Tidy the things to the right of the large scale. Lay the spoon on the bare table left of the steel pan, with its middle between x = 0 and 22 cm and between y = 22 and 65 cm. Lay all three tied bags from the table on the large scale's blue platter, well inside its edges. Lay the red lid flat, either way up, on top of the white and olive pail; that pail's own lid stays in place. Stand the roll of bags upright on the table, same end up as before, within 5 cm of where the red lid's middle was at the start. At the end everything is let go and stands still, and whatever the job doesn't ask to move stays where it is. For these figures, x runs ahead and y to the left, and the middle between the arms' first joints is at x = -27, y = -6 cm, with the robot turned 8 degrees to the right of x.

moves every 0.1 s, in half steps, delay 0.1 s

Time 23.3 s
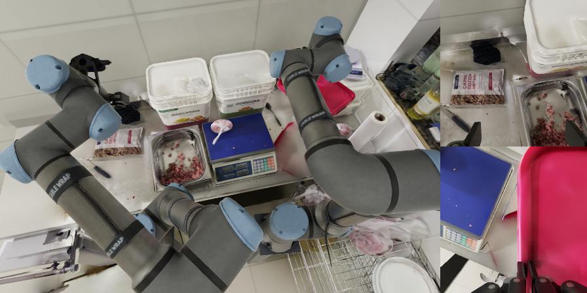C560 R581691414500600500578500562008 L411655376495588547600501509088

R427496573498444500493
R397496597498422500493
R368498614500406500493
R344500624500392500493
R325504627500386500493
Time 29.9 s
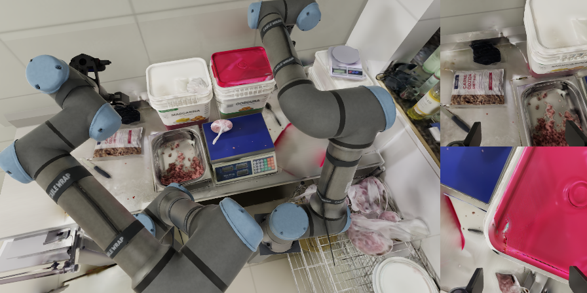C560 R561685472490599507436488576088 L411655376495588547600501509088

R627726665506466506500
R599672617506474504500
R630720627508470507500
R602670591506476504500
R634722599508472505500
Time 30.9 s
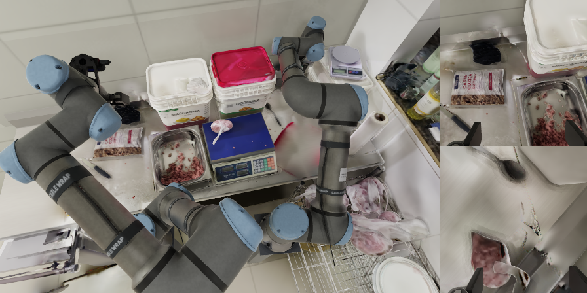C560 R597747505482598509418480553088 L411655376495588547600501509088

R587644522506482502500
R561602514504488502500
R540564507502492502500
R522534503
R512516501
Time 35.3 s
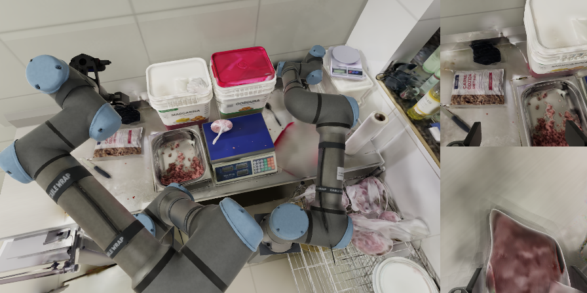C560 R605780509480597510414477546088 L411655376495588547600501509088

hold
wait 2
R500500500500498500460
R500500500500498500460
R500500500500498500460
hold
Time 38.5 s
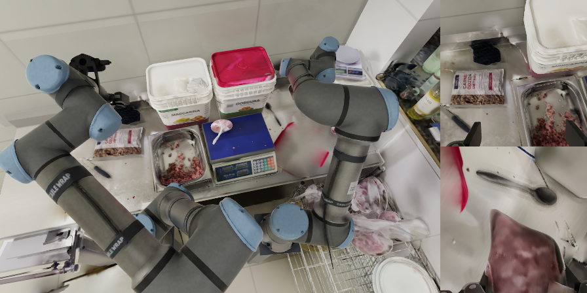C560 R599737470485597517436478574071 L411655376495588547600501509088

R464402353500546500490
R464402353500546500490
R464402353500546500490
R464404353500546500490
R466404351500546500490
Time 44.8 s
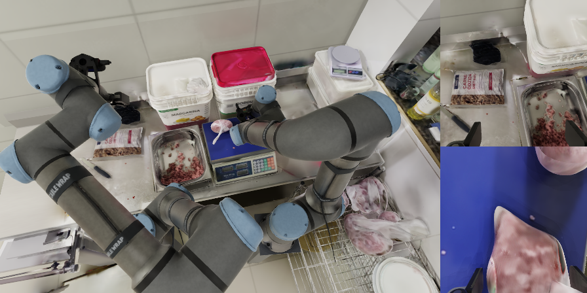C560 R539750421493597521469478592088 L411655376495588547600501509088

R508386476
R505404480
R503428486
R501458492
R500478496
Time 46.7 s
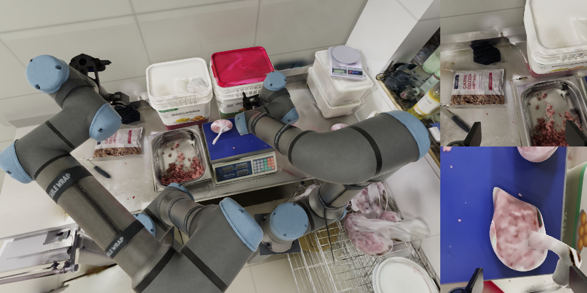C560 R550733423496598520478479595088 L411655376495588547600501509088

R717452558488544497500
R758444545486550497500
R797436524484556499500
R744448512488544499500
R785438489486552501500
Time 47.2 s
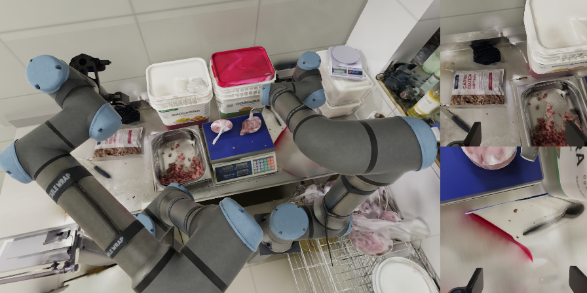C560 R589724432502599513504486599088 L411655376495588547600501509088

R712454484490538501500
R755444459488546503500
R693458463492534503500
R737448435490542503500
R761442405488546505500
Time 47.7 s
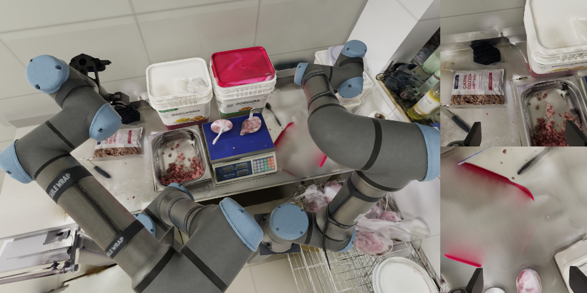C560 R624716428503600508525492596088 L411655376495588547600501509088

R714452416490538503500
R723450394490540505500
R708452385492540505500
R692454384492536505500
R653464400494530506500
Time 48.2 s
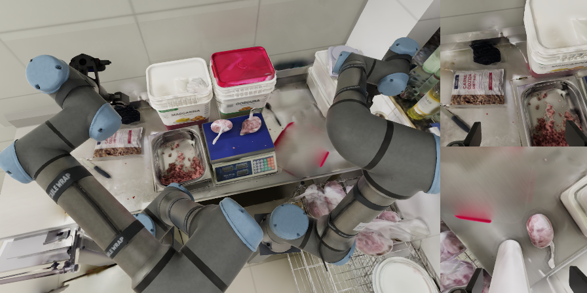C560 R658708414502600502545498589088 L411655376495588547600501509088

R603476429496520504500
R559486456498512504500
R530492476498506502500
R515496487
R507498492
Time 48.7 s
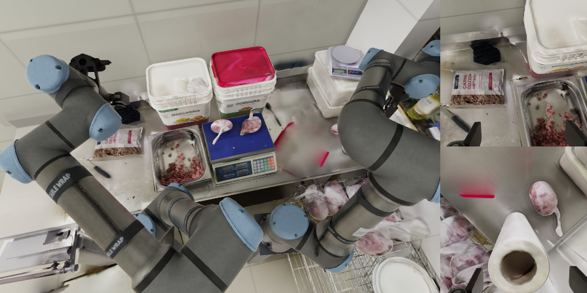C560 R671705405500600500553500585088 L411655376495588547600501509088

R502500496
hold
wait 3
R498512498
R496524496
R494536494
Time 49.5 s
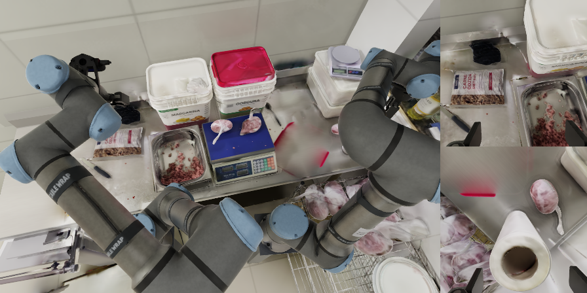C560 R671706405500600500553500585088 L411655376495588547600501509088

R494540494
R494544496
R496546496
R496548498
R498548498
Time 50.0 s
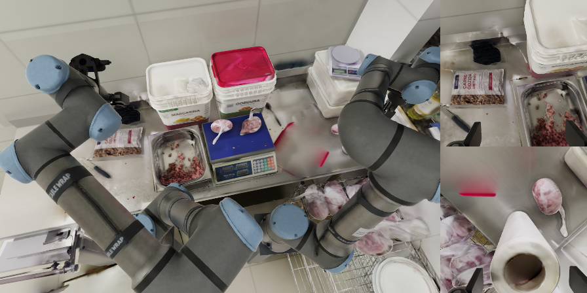C560 R670712404500600500553500585088 L411655376495588547600501509088

R498540500
R498534500
R498524500
R498516500
R498510500500500500460
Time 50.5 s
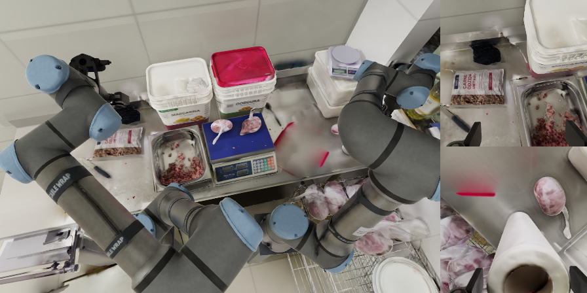C560 R670717404500600500553500585088 L411655376495588547600501509088

R498506500500500500460
R500504500500500500460
hold
R500500500500500500460
R500500500500500500460
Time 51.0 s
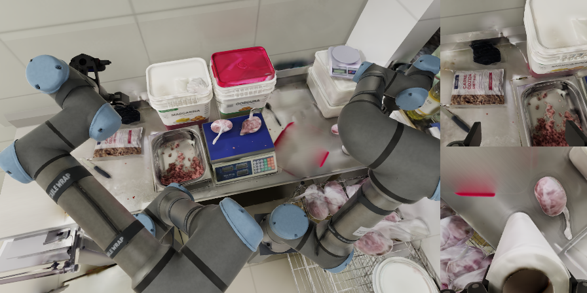C560 R670718404500600500553500585067 L411655376495588547600501509088

R500500500500500500460
R500500500500500500460
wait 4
R492480499
R486460497
R476432494
R470404494
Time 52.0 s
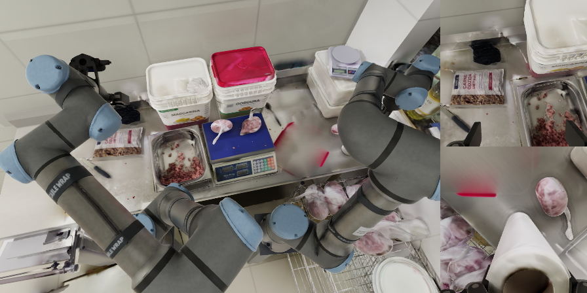C560 R669716403500600499553501585067 L411655376495588547600501509088

R476416496
R482436497
R490460499
R496476500
R498484500
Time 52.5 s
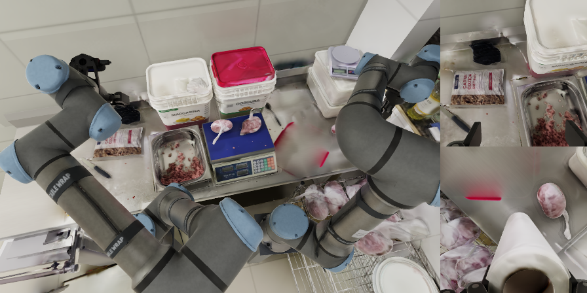C560 R666708403500600499553501585067 L411655376495588547600501509088

R500488502
R500490502
R500492502
R500496500
hold
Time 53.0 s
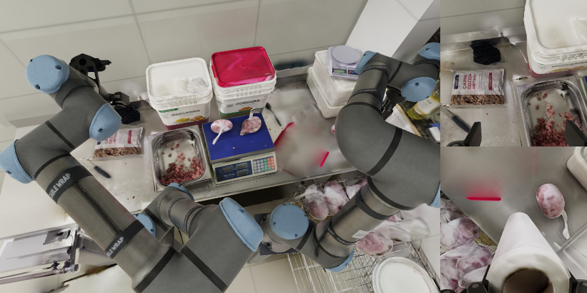C560 R666706403500600500553500585067 L411655376495588547600501509088

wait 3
R471504508500492500490
R392506523500470500490
R289514532500440500490
R196524526500410500490
R236522517500422500490
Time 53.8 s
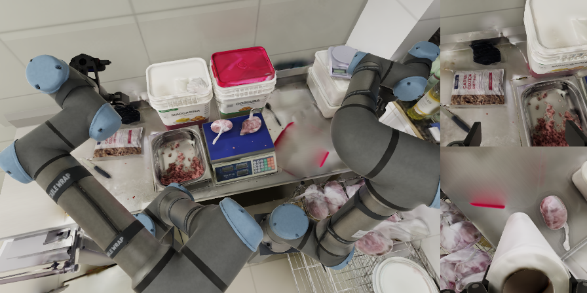C560 R650706406500600500539500592067 L411655376495588547600501509088

R210532491500410500490
R293526484500436500490
R292534466500432500490
R328532463500442500490
R376526470500456500490
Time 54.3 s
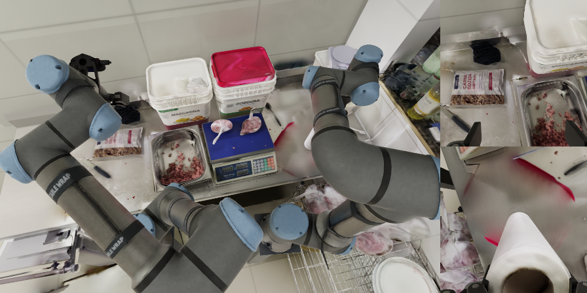C560 R613710405500600500500500600067 L411655376495588547600501509088

R419518477500472500490
R457510487500484500490
R478506493500492500490
R490502497
R496502498
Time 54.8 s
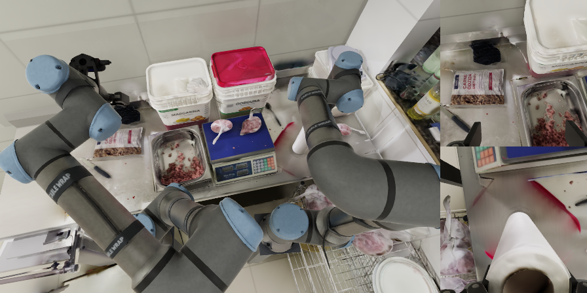C560 R603712402500600500488500599067 L411655376495588547600501509088

hold
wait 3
R502512500
R502524500
R502530500
R500530500
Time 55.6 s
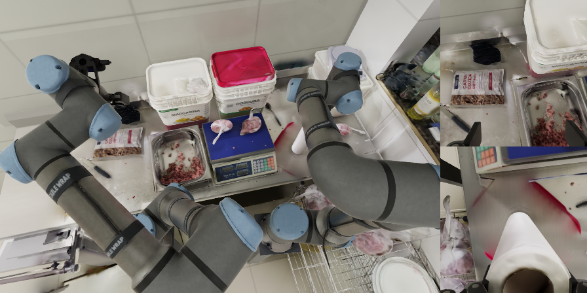C560 R603714402500600500488500599067 L411655376495588547600501509088

R500526500
R500520500
R500514500
R500510500500502500521
R500506500500502500521
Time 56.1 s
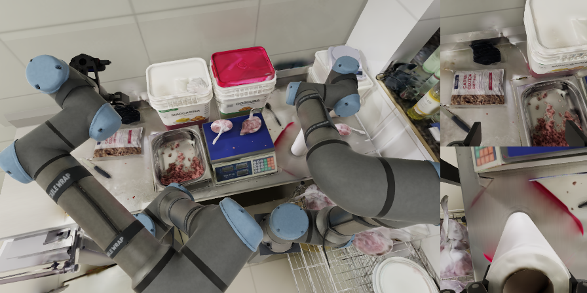C560 R603717402500600500488500599067 L411655376495588547600501509088

R500504500500500500521
R500502500500500500521
R500502500498500500519
hold
hold
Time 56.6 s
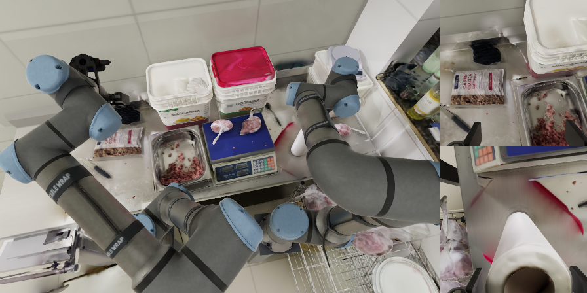C560 R603718402500600500488500599088 L411655376495588547600501509088

hold
hold
hold
hold
hold
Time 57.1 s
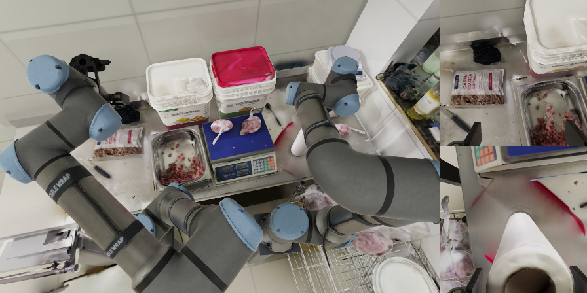C560 R603718402500600499488501599088 L411655376495588547600501509088

hold
R500482500
R500466500
R500442500
R500422500
R524418500511512509500
R548420501519524515500
R548440499519522515500
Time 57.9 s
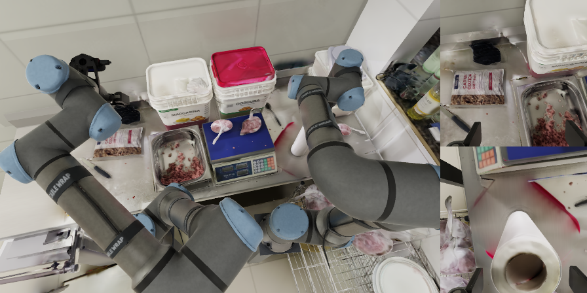C560 R604708402499600501490498600088 L411655376495588547600501509088

R538460501515518511500
R524476500510510507500
R512488501506506504500
R506494500
R502496500
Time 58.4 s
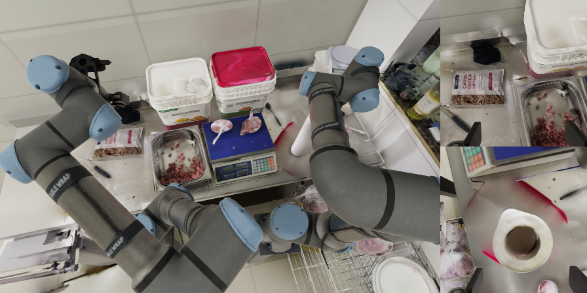C560 R609703402494600508498492600088 L411655376495588547600501509088

hold
hold
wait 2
R507508509
R526524530500502500500
R558552562502504502500
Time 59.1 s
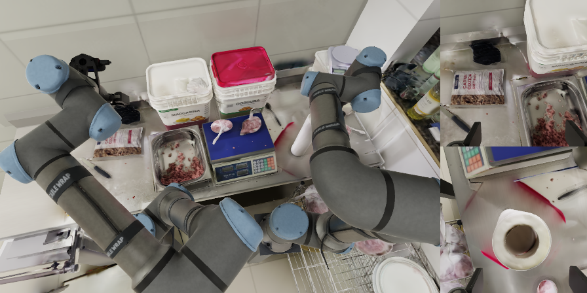C560 R610703403494599509499491600088 L411655376495588547600501509088

R598588595504506504500
R638630621506508506500
R678672632507510509500
R647646604506508506500
R668674595506510506500
